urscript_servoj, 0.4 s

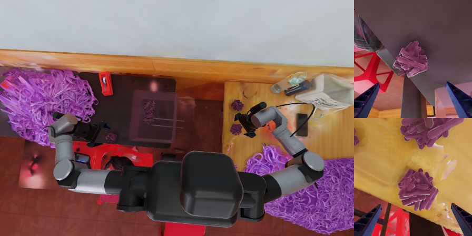R joints -38 -75 50 -101 -80 74 -4, 276 -337 63, -10 2 -99, -79 -60 7, 103. L joints 6 78 -4 -63 102 88 54, 149 527 89, -15 -34 -93, 93 -36 -2, 102. Camera 195 70 1154, 10 1 -100, 8 -100 0
servoj([-0.6564, -1.3034, 0.8662, -1.7608, -1.3991, 1.2864, -0.0727]) # right
rq_move(1) # right
servoj([0.0974, 1.3533, -0.0713, -1.0947, 1.7836, 1.5287, 0.9375]) # left
rq_move(4) # left

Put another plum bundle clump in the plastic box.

rq_move(0) # right
servoj([0.0403, 1.2686, -0.1718, -1.1186, 1.6351, 1.4158, 1.0303]) # left
rq_move(0) # left
